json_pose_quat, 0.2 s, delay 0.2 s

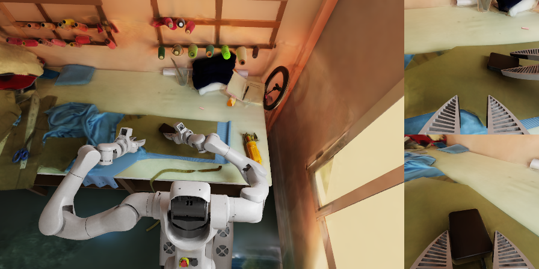R 549 195 39, 55 62 -56, 75 -66 0, 74. L 421 346 124, 64 -12 -76, -19 -98 0, 47. Camera -188 -49 1220, 52 3 -85, 6 -100 0
{"right": {"position": [0.549, 0.195, 0.039], "rotation": [0.195, -0.804, -0.363, -0.429], "gripper": 0.074}, "left": {"position": [0.421, 0.346, 0.124], "rotation": [0.033, 0.933, -0.087, 0.346], "gripper": 0.047}}

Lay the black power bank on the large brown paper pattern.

{"right": {"position": [0.546, 0.197, 0.035], "rotation": [0.195, -0.804, -0.365, -0.428], "gripper": 0.048}, "left": {"position": [0.419, 0.345, 0.119], "rotation": [0.034, 0.935, -0.088, 0.342], "gripper": 0.049}}
